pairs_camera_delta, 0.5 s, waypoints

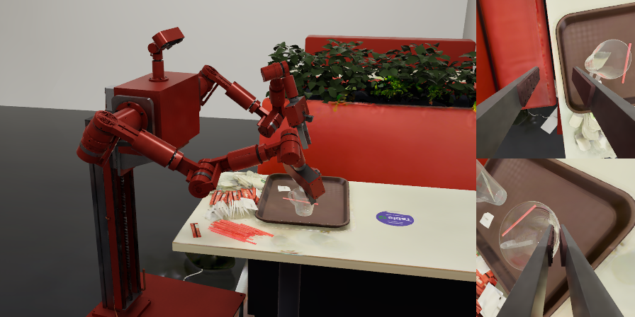R 240 134 1814, 31 65 69, 48 52 -70, 6. L 262 -58 2128, 30 93 22, -33 32 -89, 47. Camera 818, 0 -94 -34

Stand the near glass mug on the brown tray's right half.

R: position x=+0 y=-4 z=-2 grip=+45 | L: position x=+0 y=+0 z=+0 grip=-1
